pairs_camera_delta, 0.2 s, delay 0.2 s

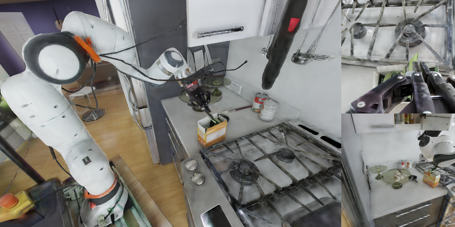R 178 -13 662, 53 84 -9, -84 51 -18, 4. Camera 589, -10 -82 -56

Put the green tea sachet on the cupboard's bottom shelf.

position x=-39 y=-75 z=-7 rotation rx=+13.7 ry=+7.2 rz=-18.3 grip=-4
